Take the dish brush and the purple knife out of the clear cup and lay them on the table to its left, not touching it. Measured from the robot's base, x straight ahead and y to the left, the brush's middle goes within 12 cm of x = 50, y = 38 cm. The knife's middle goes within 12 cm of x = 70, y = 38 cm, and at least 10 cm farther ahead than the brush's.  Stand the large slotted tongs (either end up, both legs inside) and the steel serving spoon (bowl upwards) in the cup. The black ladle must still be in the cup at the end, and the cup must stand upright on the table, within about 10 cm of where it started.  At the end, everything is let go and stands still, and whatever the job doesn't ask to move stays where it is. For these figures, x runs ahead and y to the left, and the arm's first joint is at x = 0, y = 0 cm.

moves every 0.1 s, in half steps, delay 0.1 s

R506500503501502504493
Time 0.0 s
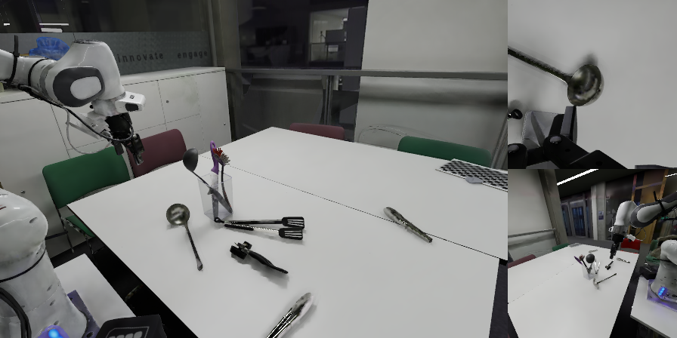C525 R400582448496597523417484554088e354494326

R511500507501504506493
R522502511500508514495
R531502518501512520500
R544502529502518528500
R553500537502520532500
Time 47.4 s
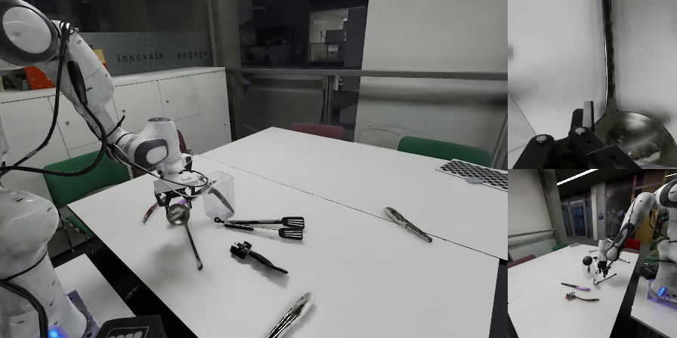C525 R426639460499600505407501464065e386493385

R526496495492488501500
R526496499494490501500
R524496501496494499500
R521496505
R517496506
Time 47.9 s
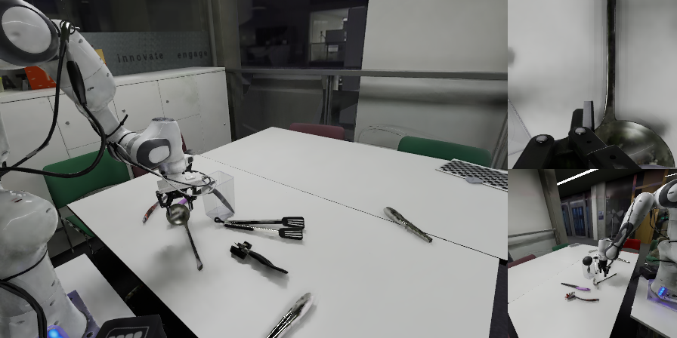C525 R428639458498600503408499460065e387493385

R517496506
R517496506
R517498506
R513500504
R508502503
R502506502
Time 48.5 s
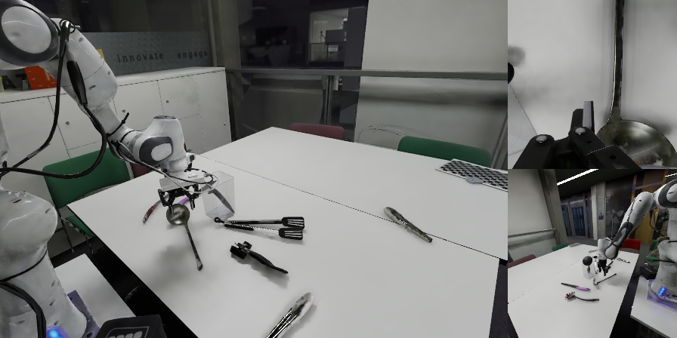C525 R430638459499600502409500459065e387493385

R500508502
R498508502
R498506502
hold
hold
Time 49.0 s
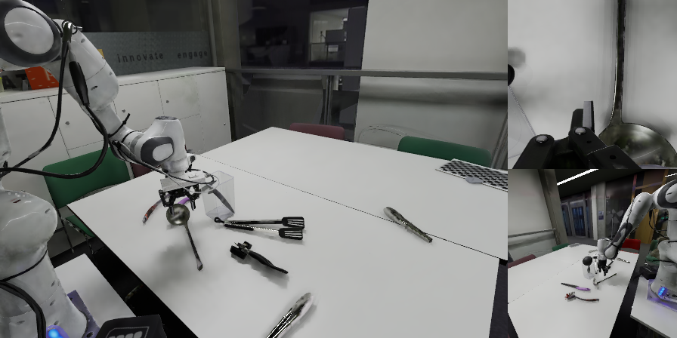C525 R430639459499600501409499459065e388494385

hold
hold
R504510498502502502475
R505522493504502501475
R508548487506502503478
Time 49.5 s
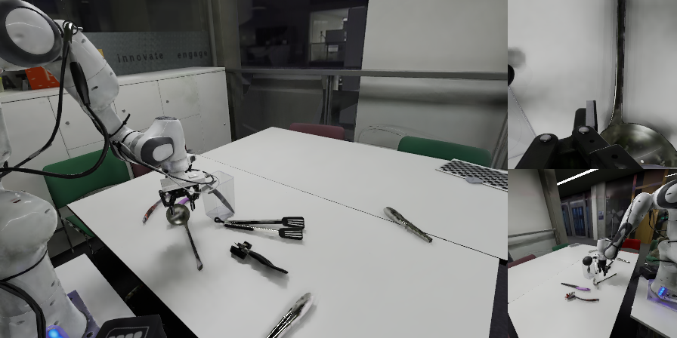C525 R430639459499600501409499459057e388494386

R510570483509502505488
R506562483508500503500
R506564485506498503500
R503556490506498501500
R501552494506498501500
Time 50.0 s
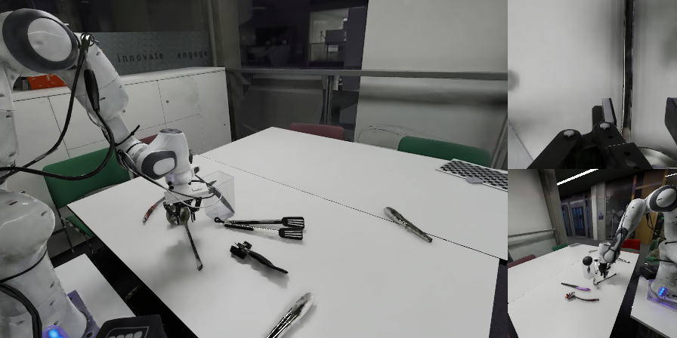C525 R431650457497600504408499461041e392498392

R501546496506498501500
R502540498
R504532501
R504526503
R507522505
